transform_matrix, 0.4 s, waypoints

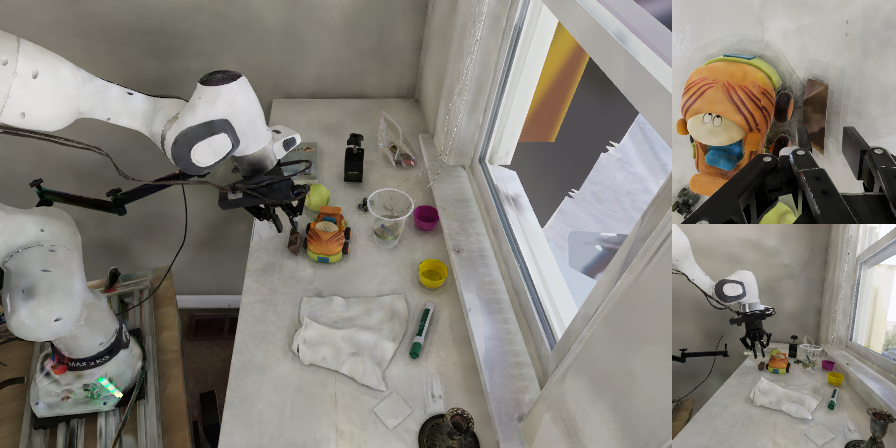R 418 72 57, 23 -10 -97, -90 35 -25, 31. Camera 300 -603 742, 22 67 -71, 95 -32 0
matrix: -0.367 -0.902 0.227 0.418 -0.930 0.355 -0.096 0.072 0.006 -0.246 -0.969 0.057; gripper: 0.031

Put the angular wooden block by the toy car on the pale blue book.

matrix: -0.375 -0.901 0.220 0.431 -0.927 0.363 -0.093 0.073 0.004 -0.238 -0.971 0.017
